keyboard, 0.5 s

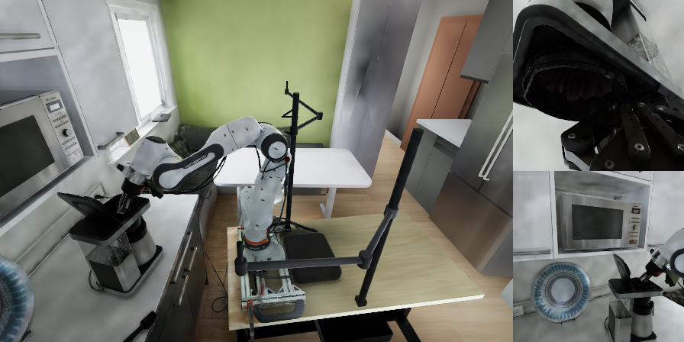R -536 626 744, -52 83 -21, 38 0 -92, 3. Camera 976, 0 50 87, 100 0 0

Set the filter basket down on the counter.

> a3 r104 w23 k1 e2 l2 x3
